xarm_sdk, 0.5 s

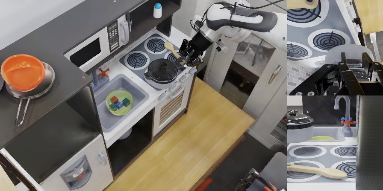R 685 -231 88, 23 59 -78, -93 38 1, 32. Camera 226 446 1031, 40 -40 -82, -71 -71 0
arm.set_servo_cartesian([685.2, -230.7, 87.7, 179.2, 39.1, -112.7])
arm.set_gripper_position(306)

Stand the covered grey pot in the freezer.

arm.set_servo_cartesian([654.7, -166.5, 108.6, 179.8, 38.1, -111.3])
arm.set_gripper_position(4)
